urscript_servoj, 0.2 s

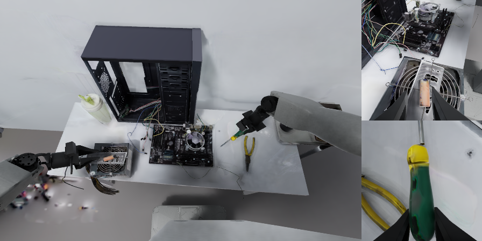R joints -48 -49 84 77 5 8 60, 505 -248 61, -18 28 -94, 86 51 -1, 27. L joints -30 69 -10 -92 36 -23 49, 357 400 160, 29 -83 -48, -95 -32 -2, 28. Torso joints -170. Base. Head 0 64. Camera 160 62 864, 45 0 -89, 0 -100 0
servoj([-0.8373, -0.8578, 1.4724, 1.3426, 0.0913, 0.1394, 1.0495]) # right
rq_move(178) # right
servoj([-0.5217, 1.2022, -0.1667, -1.5974, 0.6333, -0.4050, 0.8617]) # left
rq_move(176) # left
set_torso([-0.170])
set_base([0.000, 0.000, 0.0000])
set_head([-0.0001, 1.1106])

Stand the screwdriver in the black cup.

servoj([-0.8691, -0.9014, 1.4703, 1.4344, 0.1217, 0.0970, 1.0721]) # right
rq_move(255) # right
servoj([-0.5503, 1.2204, -0.1473, -1.6027, 0.6551, -0.3992, 0.8515]) # left
rq_move(173) # left
set_base([0.000, 0.000, -0.0001])
